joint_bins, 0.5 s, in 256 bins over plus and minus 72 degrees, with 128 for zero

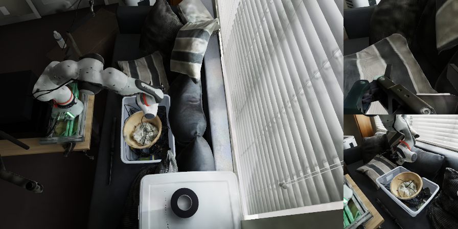R joints -18 50 14 -107 77 114 32, 593 177 340, 13 95 -28, 98 -16 -10, 79. Camera 660 -790 1707, 2 45 -89, 100 -6 0

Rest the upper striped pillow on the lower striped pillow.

138 162 141 159 158 138 145 248
